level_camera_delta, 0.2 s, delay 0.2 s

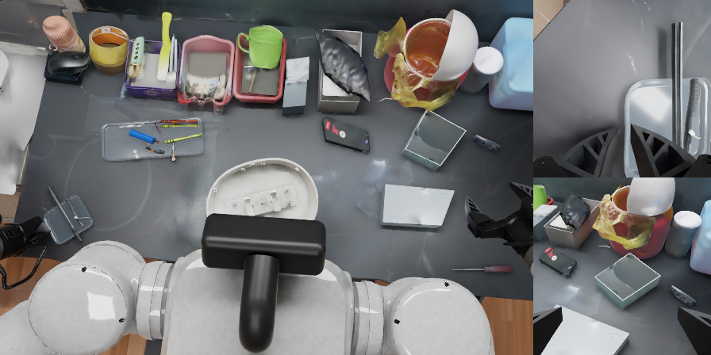R 439 937 217, -21 59 78, 96 -2 27, 89. L -519 1144 181, 25 91 33, 77 -39 50, 18. Camera 1165, 0 96 26, 100 0 0

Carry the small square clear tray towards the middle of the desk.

L502508506500500500497
